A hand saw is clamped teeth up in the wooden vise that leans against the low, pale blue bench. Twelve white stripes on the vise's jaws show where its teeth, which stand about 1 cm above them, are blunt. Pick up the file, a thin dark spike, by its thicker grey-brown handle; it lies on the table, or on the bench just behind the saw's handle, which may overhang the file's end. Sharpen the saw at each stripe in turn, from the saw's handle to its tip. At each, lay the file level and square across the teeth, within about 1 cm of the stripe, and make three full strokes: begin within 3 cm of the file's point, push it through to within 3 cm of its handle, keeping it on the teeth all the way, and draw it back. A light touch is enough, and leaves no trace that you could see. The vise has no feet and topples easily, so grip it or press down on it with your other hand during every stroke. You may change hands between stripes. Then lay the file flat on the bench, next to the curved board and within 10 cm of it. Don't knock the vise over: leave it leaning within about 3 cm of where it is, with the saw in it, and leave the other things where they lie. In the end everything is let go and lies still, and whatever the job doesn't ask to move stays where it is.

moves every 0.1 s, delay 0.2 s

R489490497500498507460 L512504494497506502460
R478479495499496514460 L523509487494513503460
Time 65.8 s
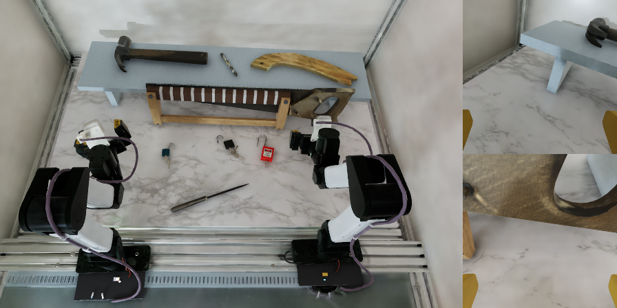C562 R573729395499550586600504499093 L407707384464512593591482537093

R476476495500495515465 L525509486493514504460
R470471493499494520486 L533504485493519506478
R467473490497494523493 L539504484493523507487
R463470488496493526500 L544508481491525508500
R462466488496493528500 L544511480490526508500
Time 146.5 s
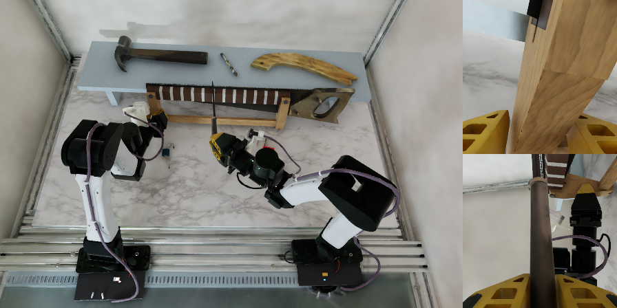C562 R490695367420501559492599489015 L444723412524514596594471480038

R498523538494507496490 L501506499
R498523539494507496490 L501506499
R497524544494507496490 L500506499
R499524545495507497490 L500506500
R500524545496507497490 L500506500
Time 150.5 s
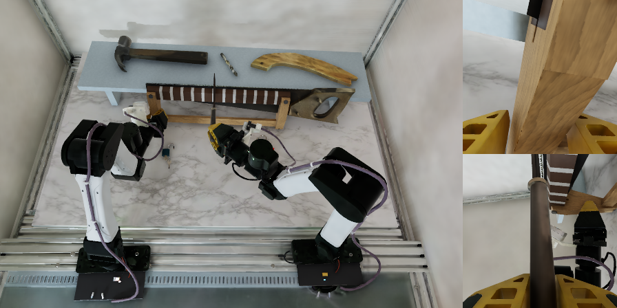C562 R488695377424501565491599489015 L444723412524514596594472480038

R499523543496506497490 L501506499
R500523542496506497490 L500506499
R502519513496501496490 L500506499
R502517483496497496490 L500506499
R502515464495494496490 L501506499
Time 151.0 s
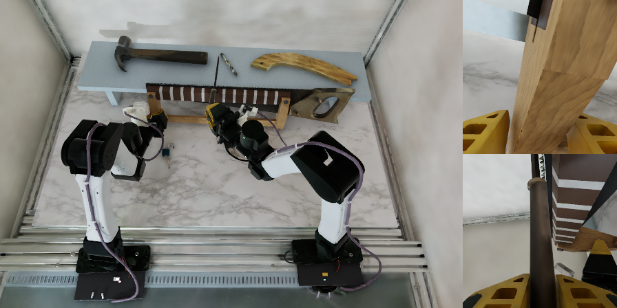C562 R486696395430498571489599491015 L444723412524514596594472480038

R506515453495493495490 L500506499
R506515448494492495490 L500506499
R508516448494492495490 L500506499
R511517449494492495490 L500506499
R513519450494492495490 L500506499
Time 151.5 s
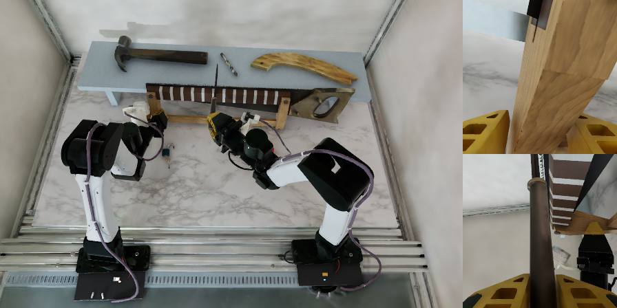C562 R488695383426500567490599490015 L444723412524514596594472480038

R515520451494492495490 L501506499
R509502466499494499490 L501506499
R503483482504496503490 L500506499
R493485493503498503490 L500506499
R487488496503498502490 L500506499
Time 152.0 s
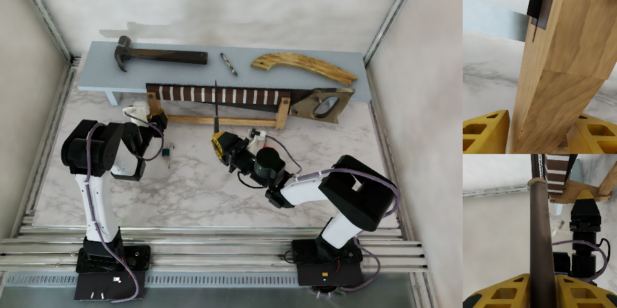C562 R491695368421501561492599488015 L444723412524514596594472480038

R483491497 L500506499
R483496499501499500490 L500506499
R486504500 L500506499
R489506501 L501506499
R490506501 L500506499
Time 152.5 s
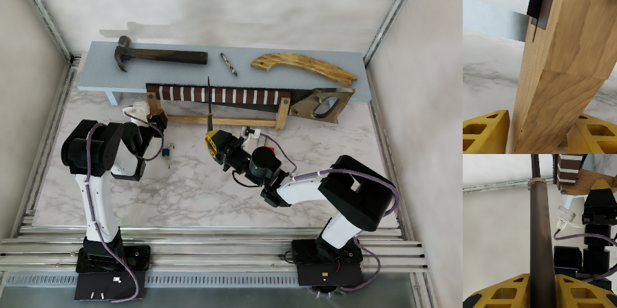C562 R487691367420497560489599490015 L444723412524514596594472480038

R490507501 L501506499
R489507500499500498490 L500506499
R491506500 L500506499
R494505499 L500506499
R497505499 L501506499
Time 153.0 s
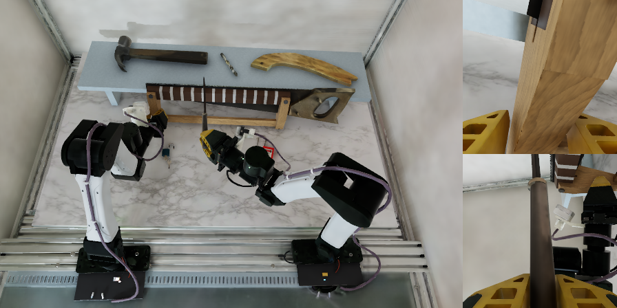C562 R483692367420498560490599490015 L444723412524514596594472480038

R497506499 L501506499
R497505499 L500506499
R497505499 L500506499
R498504499 L500506499
R499502499 L500506499
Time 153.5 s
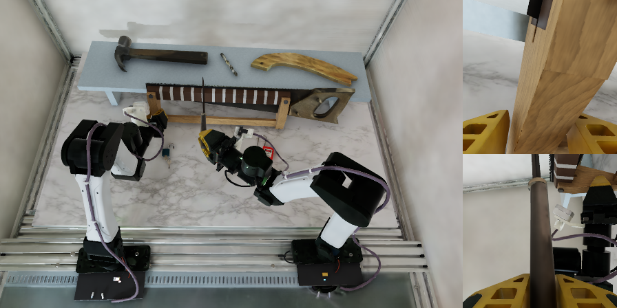C562 R482692367420498560490599490015 L444723412524514596594472480038

L500506499
L500506499
L500506499
L500506499
L500506499
L501506499
R503514499498500497490 L501506499
R507527498495501493490 L501506499
R508533497493501492490 L500506499
R509536496492501491490 L500506499
R505529510493503493490 L500506499
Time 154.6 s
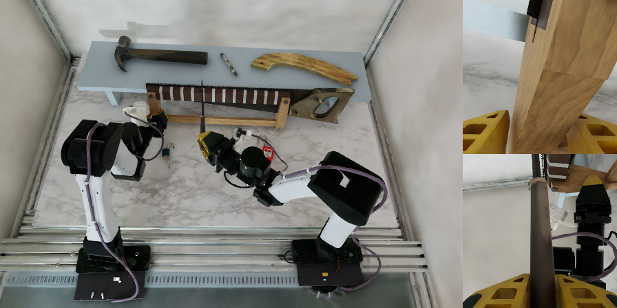C562 R482694367420501560492599488015 L444723412524514596594472480038

R502525525494505495490 L500506499
R499522533494506496490 L500506500
R499522540494508497490 L500506499
R500522542494508498490 L500506499
R500522545494508498490 L500506499
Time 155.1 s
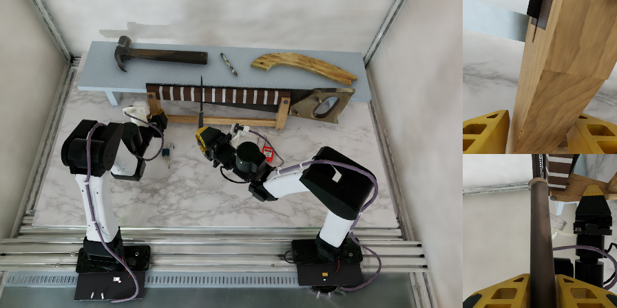C562 R480695373422501563493599490015 L444723412524514596594472480038

R502522547494508499490 L500506499
R504521547494508499490 L500506499
R504521545495508499490 L500506499
R505518515495503498490 L500506499
R506516486494499497490 L500506499
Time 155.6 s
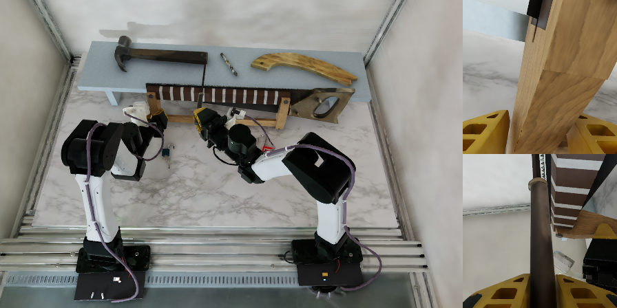C562 R477696391428498570490599492015 L444723412524514596594472480038

R507513467494496496490 L501506499
R511513456493494496490 L501506499
R511513451492493496490 L501506499
R513514450492493496490 L500506499
R514515450493492496490 L500506499
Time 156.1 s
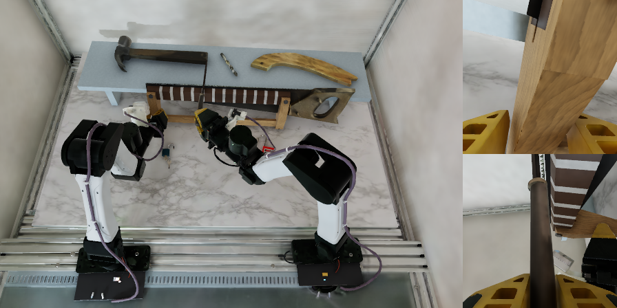C562 R478696387427499569490599492015 L444723412524514596594472480038

R517516451493492495490 L500506499
R518517453492493495490 L500506499
R510518481492497496490 L500506499
R502520509492501497490 L500506499
R498521528493505497490 L500506499
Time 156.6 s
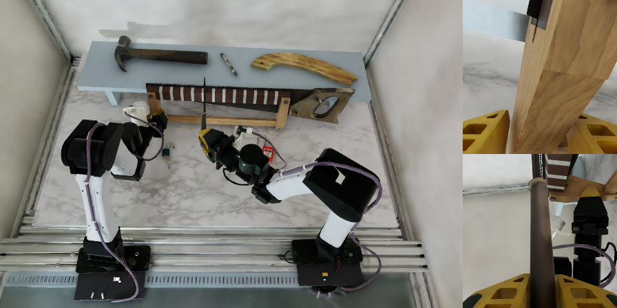C562 R482695370421501562494599490015 L444723412524514596594472480038

R495521539494506497490 L500506499
R497522543494507498490 L500506499
R499522545494507498490 L500506499
R501522546494507499490 L500506499
R502521546494507499490 L501506499
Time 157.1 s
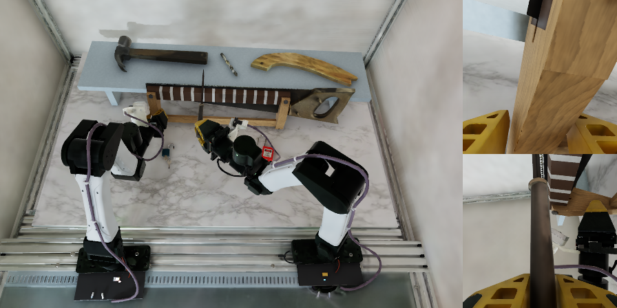C562 R479696380425500566493599491015 L444723412524514596594472480038

R503521544495507499490 L501506499
R504518514494502498490 L501506499
R505515484494497497490 L500506499
R506514466494495496490 L500506499
R510514455493493496490 L500506499
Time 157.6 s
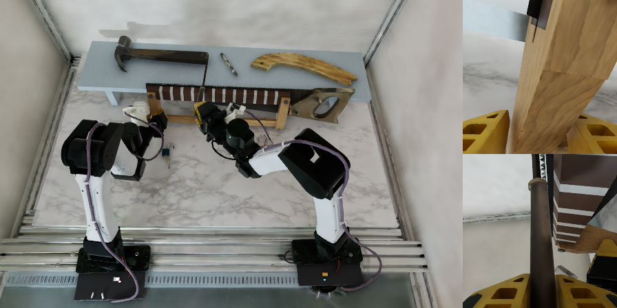C562 R477696395430498572489599493015 L444723412524514596594472480038

R510514450493492496490 L500506499
R511513449492492496490 L500506499
R514515450492492496490 L500506499
R515516450492492495490 L500506499
R517517452492492495490 L500506499
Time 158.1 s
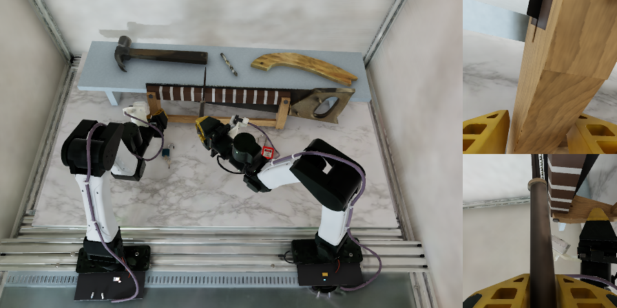C562 R480696380425500566492599490015 L444723412524514596594472480038

R510518481493497496490 L501506499
R503520509493501497490 L501506499
R498521528493504497490 L500506499
R495521539494506497490 L500506499
R497522543494507498490 L500506499
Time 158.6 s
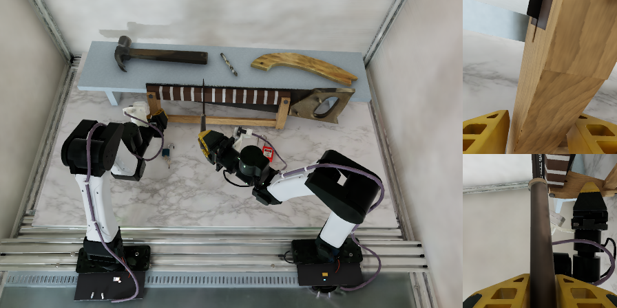C562 R481695370422501562494599490015 L444723412524514596594472480038

R498522543494507498490 L501506499
R500522544494507499490 L500506499
R502521545494507499490 L500506499
R503521545495507499490 L500506499
R505518515494502498490 L501506499
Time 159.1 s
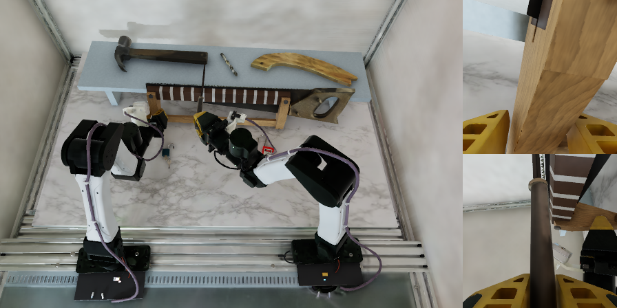C562 R477696388427499569491599492015 L444723412524514596594472480038

R506515485494498497490 L501506499
R506514466494495497490 L500506499
R509514455493493496490 L500506499
R510514450493492496490 L500506499
R512514449492492496490 L501506499
